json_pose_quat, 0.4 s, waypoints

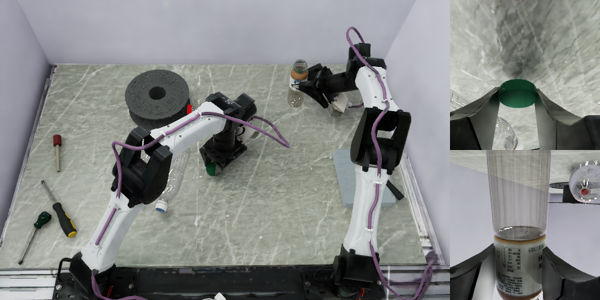R 568 -244 115, 33 68 -65, -91 40 -4, 42. L 319 14 36, 4 -1 -100, -72 -69 -2, 38. Camera -176 13 948, 52 -3 -86, -2 -100 2
{"right": {"position": [0.568, -0.244, 0.115], "rotation": [0.360, -0.503, 0.756, 0.214], "gripper": 0.042}, "left": {"position": [0.319, 0.014, 0.036], "rotation": [0.003, -0.919, 0.394, -0.018], "gripper": 0.038}}

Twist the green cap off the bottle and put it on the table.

{"right": {"position": [0.569, -0.243, 0.099], "rotation": [0.368, -0.491, 0.750, 0.246], "gripper": 0.030}, "left": {"position": [0.317, 0.018, 0.015], "rotation": [0.005, -0.915, 0.404, 0.008], "gripper": 0.024}}
